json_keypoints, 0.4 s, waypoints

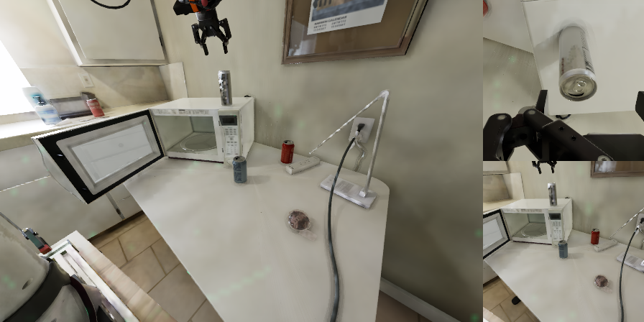R 731 96 524, 36 5 -93, -13 99 1, 88. Camera 90 -362 456, 75 43 -50, 47 -88 -5
{"arm": {"points": [688.6, 89.7, 636.1, 738.4, 42.3, 523.9, 724.4, 149.6, 524.5]}}

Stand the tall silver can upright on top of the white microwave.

{"arm": {"points": [681.6, 88.7, 633.4, 729.5, 40.3, 520.8, 715.1, 147.5, 520.5]}}
